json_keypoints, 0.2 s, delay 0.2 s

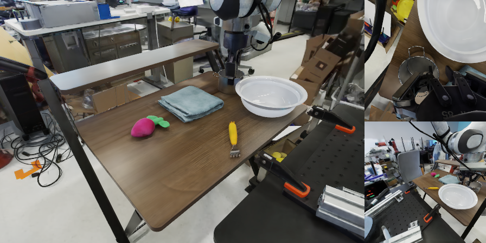R 639 -117 63, -2 -3 -100, -50 87 -2, 36. Camera 207 465 381, 64 -51 -58, -64 -77 -2
{"arm": {"points": [641.2, -114.0, 182.8, 653.3, -141.5, 63.3, 625.3, -93.0, 62.4]}}

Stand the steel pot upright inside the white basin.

{"arm": {"points": [650.3, -115.2, 174.0, 654.6, -123.7, 54.0, 644.4, -106.2, 54.1]}}
